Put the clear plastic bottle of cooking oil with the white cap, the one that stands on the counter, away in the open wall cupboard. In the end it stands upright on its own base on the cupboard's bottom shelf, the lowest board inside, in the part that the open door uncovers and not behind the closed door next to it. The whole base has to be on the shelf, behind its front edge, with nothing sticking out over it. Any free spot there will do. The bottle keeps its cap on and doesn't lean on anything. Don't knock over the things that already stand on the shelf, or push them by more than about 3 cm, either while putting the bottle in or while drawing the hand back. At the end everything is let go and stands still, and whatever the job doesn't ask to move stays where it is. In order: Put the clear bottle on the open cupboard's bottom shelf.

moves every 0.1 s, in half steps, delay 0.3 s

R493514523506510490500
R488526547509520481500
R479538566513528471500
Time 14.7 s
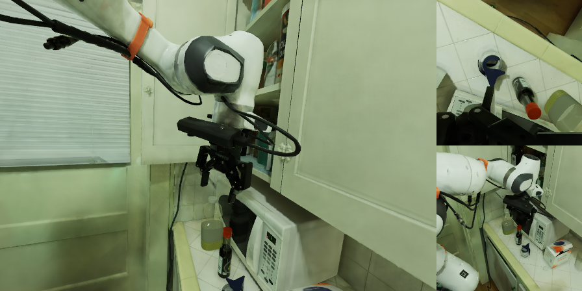C507 R501546351489599509425486564088e411457277

R467540573516532468500
R464538572519532466500
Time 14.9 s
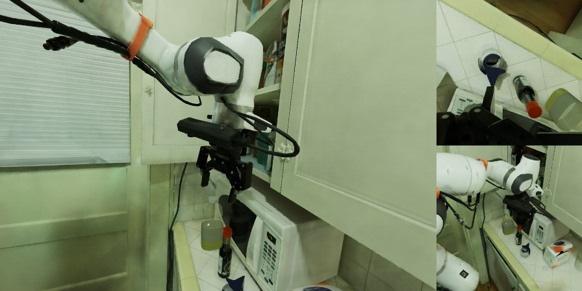C507 R502547354493599511426487567088e411458277

R465536567518534464500
R468536560518534464500
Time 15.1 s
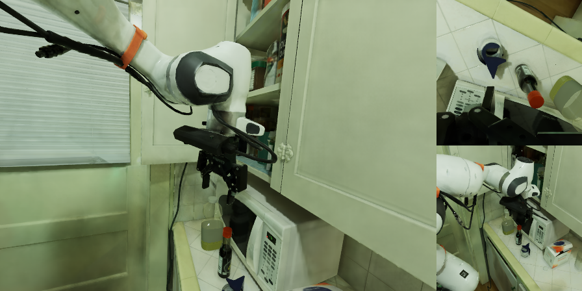C507 R501551360501599514431490571088e409458277

R472536558517534462500
R475536556517534462500
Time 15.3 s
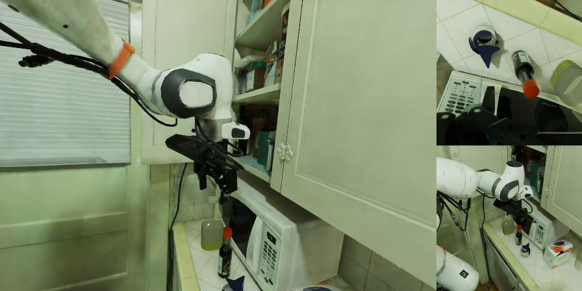C507 R498554367510598519436492576088e407458276

R480536556517536462500
R482538560515530466500
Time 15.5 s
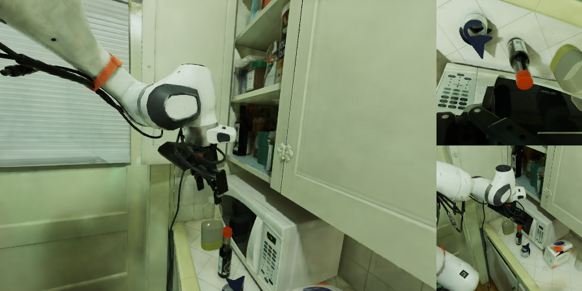C507 R496557373521595522442494581088e404458277

R482542564514524469500
R489536555510518478500
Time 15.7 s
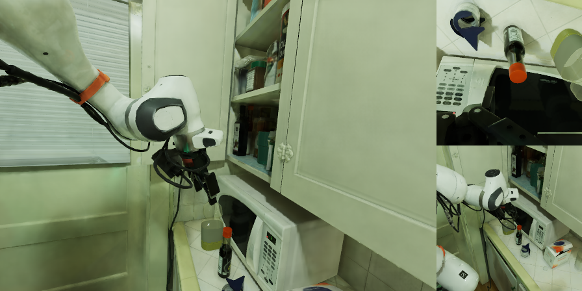C507 R494560378531592524449496586088e402458280

R489540560509512483500
R490540566507506484500
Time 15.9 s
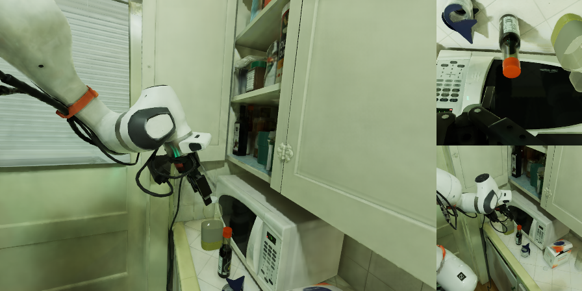C507 R492563383541588524454497589088e399458284

R491540575507504484500
R487542584507502484500
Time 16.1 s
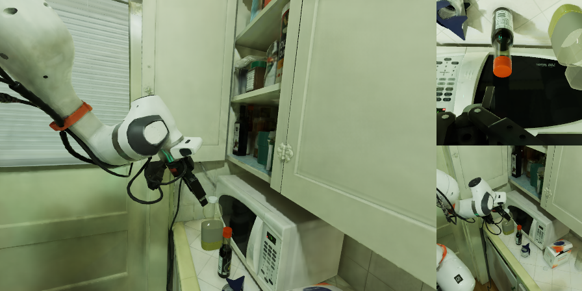C507 R490566387546585525457497590088e398459290

R487540589505502485500
R488536586505502485500
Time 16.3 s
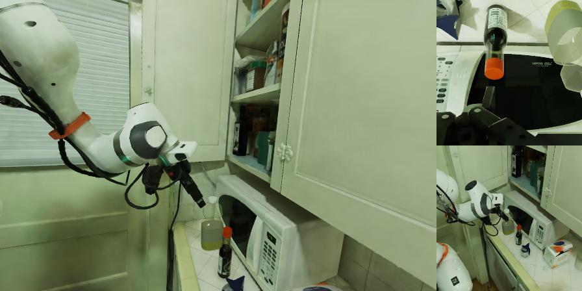C507 R488569391550583525458498591088e398459296

R495522566505502488500
R499516557505502488500
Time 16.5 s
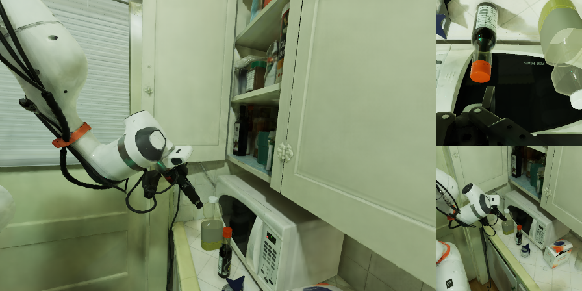C507 R486573397553581526458499591088e397461303

R502510547505502488500
R502510543504502486500
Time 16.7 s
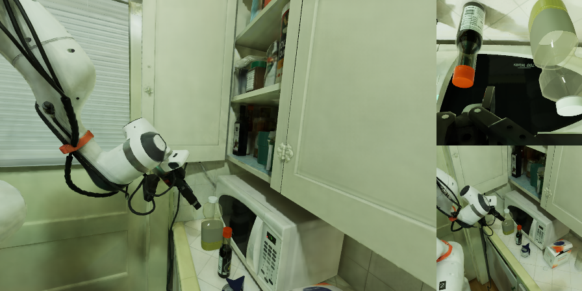C507 R484577403555579526458499591088e397462309

R503508537504502486500
R505506532502502487500
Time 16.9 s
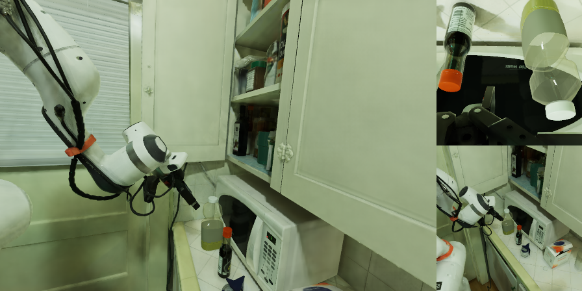C507 R484578406556579527458498591088e396463313

R507502528502500487500
R506502526502500487500
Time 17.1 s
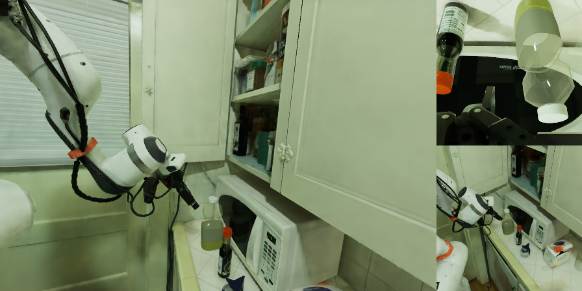C507 R483579409557578527459498591088e394465316

R506500526503500489500
R505502525501502490500
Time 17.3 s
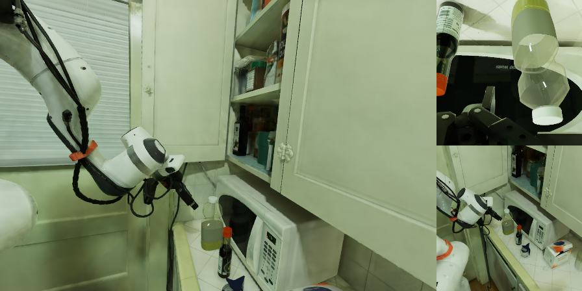C507 R482580410558577527459499591088e392467318

R507502524502502492500
R508500521502502492500
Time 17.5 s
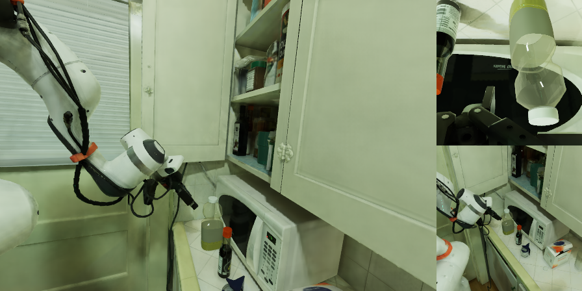C507 R482581411559576527459500591088e391468320

R509498516503502494500
R510496513501500495500
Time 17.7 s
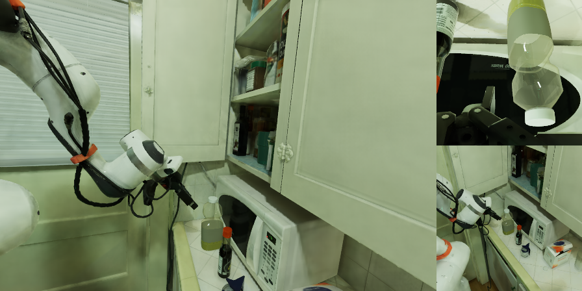C507 R482581413560575527459500591088e390469321

R509494511
R509494511
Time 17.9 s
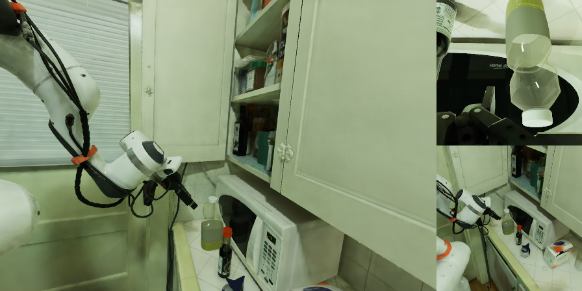C507 R482582413561575527459500591088e389469322

R509496511
R508496509
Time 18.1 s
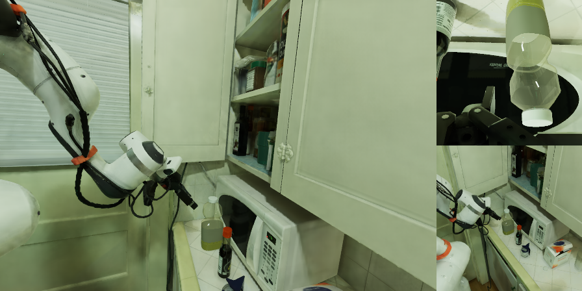C507 R482582413561574527459501591088e389470322

R506498506
hold
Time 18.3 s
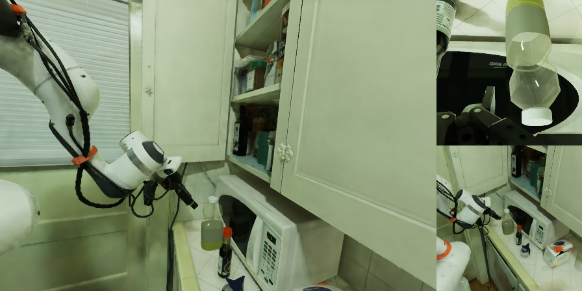C507 R482581414561574527459500591088e389470322

hold
hold
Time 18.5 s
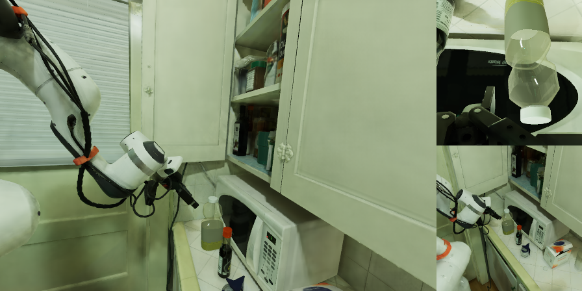C507 R483581414562573528458501591088e388470323

hold
hold
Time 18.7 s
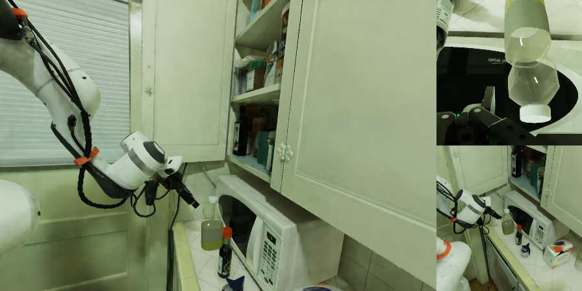C507 R483581415563573528458501591088e388471324

hold
R519516509502500496500
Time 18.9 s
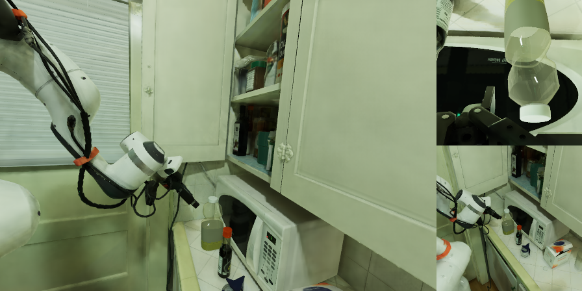C507 R483581415563573528459501591088e388471324

R543534521505500492500
R553538522506502490500
R564542522504502486500
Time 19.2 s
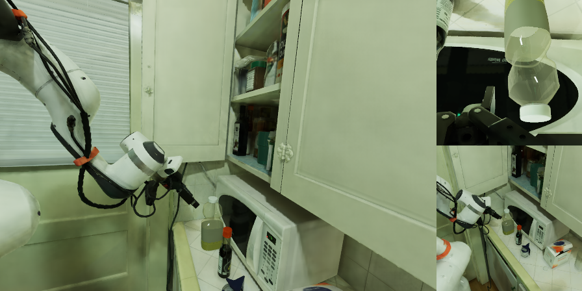C507 R483581415562573528459500591088e388472325

R564540525502502487500
R546528524501500490500
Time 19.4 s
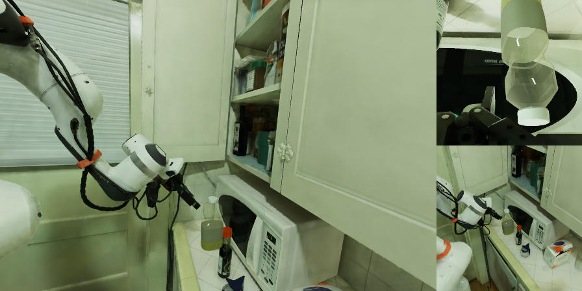C507 R486584416563572530459499591088e387475329

R543522526500500493500
R540518528
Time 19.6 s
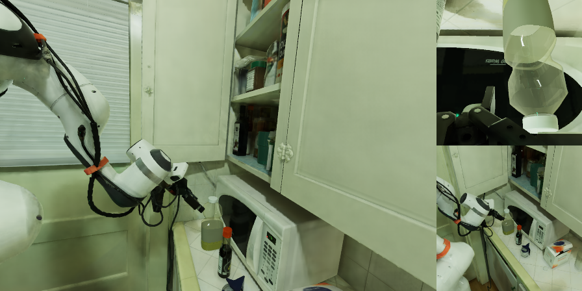C507 R491588417565570529459499591088e387479335

R535514528
R528508523
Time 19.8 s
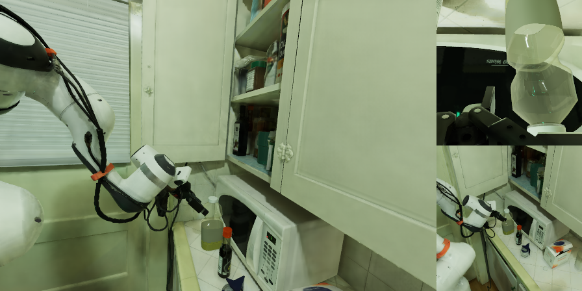C507 R494591418566569529460500591088e387483340

R524506521
R518504519
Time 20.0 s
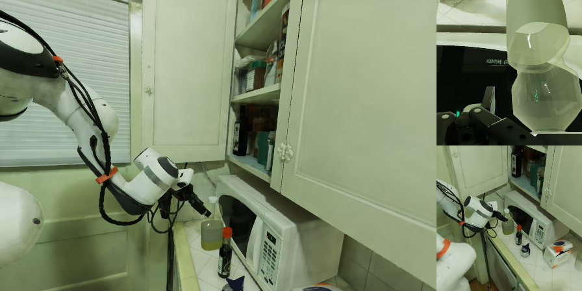C507 R496592420566569529460501592088e388485342

R518504519
R518502519
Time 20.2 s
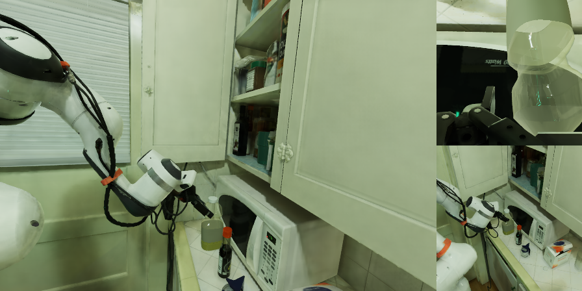C507 R499594420567569529460501592088e390486344

R518502519
R518500519
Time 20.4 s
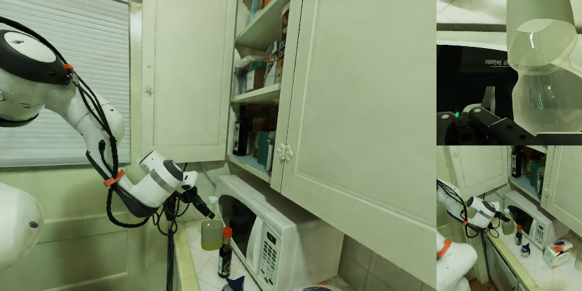C507 R500595421567569529460501592088e391487346

R516500519
R512496516
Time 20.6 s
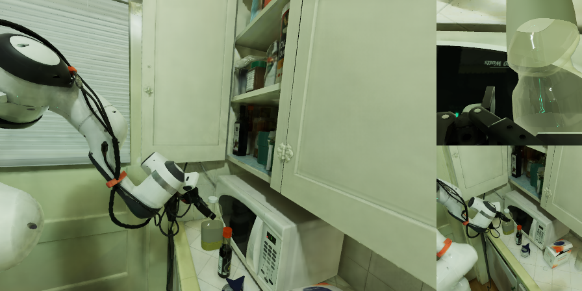C507 R501596421567569528460501592088e392488347

R506492515
R503490512
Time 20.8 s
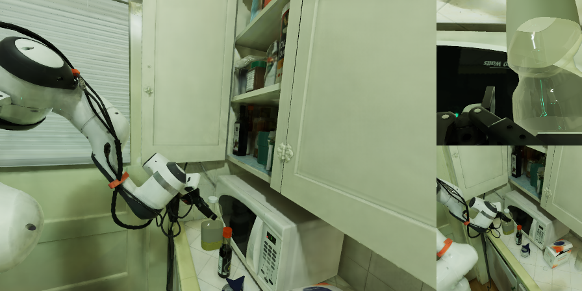C507 R502596422567569528460501592088e393489348

R500490512
R500490512
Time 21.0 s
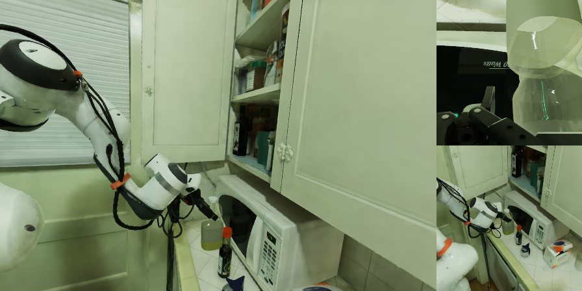C507 R503597422567569528460501592088e393490348

R502488511
R501490509
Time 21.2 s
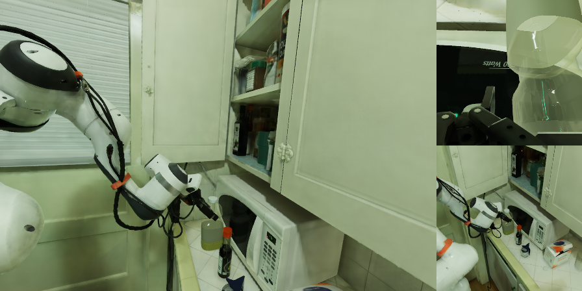C507 R503597422567569528460501592088e393490349

R501492506
R501494502
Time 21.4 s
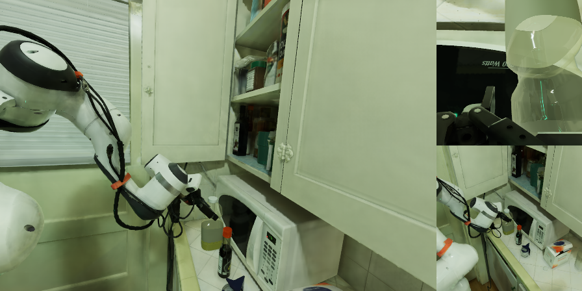C507 R503597423567569529460501592088e393490349

R502496499
R503496498
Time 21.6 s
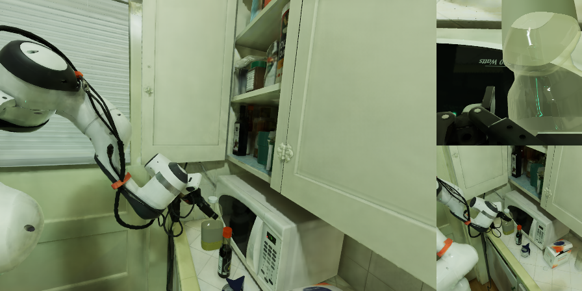C507 R503596424567568529460500591088e393490349

R503496498
R502496499
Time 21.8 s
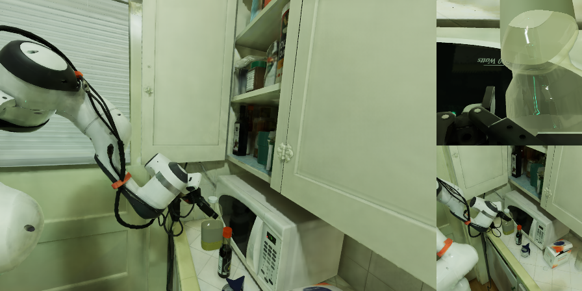C507 R503596424567568529460500591088e393490349

hold
hold
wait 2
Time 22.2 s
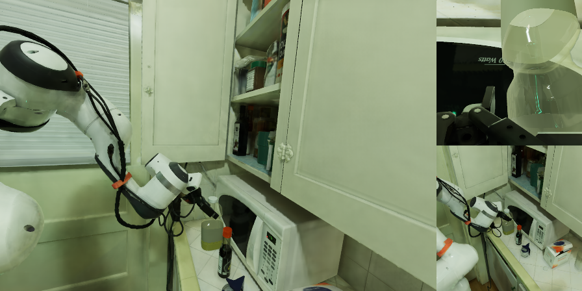C507 R503596424567568529460500591088e393490349

hold
R497500499500500500460
R497500499500500500460
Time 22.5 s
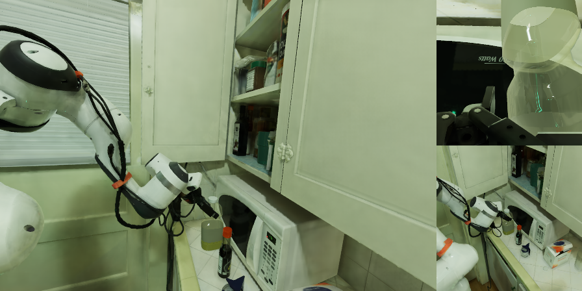C507 R503596424567568529459500591088e393490349

R497500499500500500460
R497500499500500500460
